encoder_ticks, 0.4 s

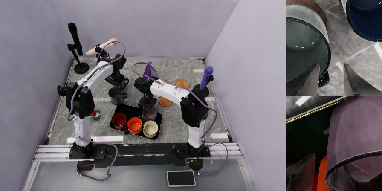R joints 44 113 88 -66 -1 86, 239 -23 73, -1 0 -100, -66 -75 1, 30. L joints -25 118 107 -72 -15 -82, 393 144 121, 21 19 -96, 85 -53 8, 30. Camera -124 7 858, 51 -3 -86, -2 -100 2
2550,3336,3049,1293,2037,3024,30,1768,3392,3264,1223,1875,1115,30

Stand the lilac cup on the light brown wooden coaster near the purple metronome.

2550,3336,3047,1294,2037,3024,26,1768,3392,3264,1223,1875,1115,30
